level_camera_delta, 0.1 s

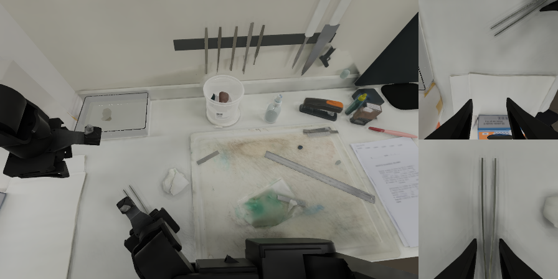R -151 525 61, -39 82 42, 73 -1 69, 27. L -301 366 152, -8 100 -2, 23 0 -97, 42. Base. Camera 543, 1 86 51, 100 -1 0

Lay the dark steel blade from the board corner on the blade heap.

R501500502500501500503 L500500500500500500502 B500500500
